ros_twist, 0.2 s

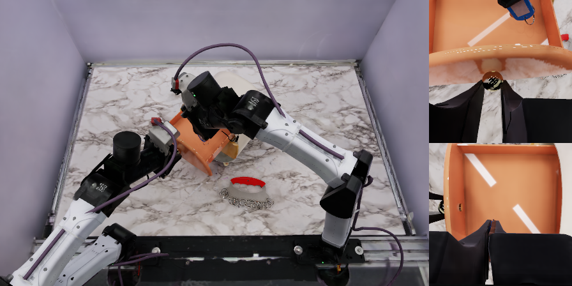R 271 83 277, 45 54 -71, 78 -63 1, 3. L 225 142 223, 66 -62 -41, -69 -73 -1, 22. Camera -164 38 965, 49 0 -87, -1 -100 0

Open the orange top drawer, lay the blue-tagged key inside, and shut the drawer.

right_twist: {linear: {x: 0.002, y: 0.003, z: 0.009}, angular: {x: 0.01, y: 0.00, z: 0.00}}
right_gripper: {position: 0.000}
left_twist: {linear: {x: 0.000, y: 0.000, z: 0.000}, angular: {x: 0.00, y: 0.00, z: 0.00}}
left_gripper: {position: 0.000}
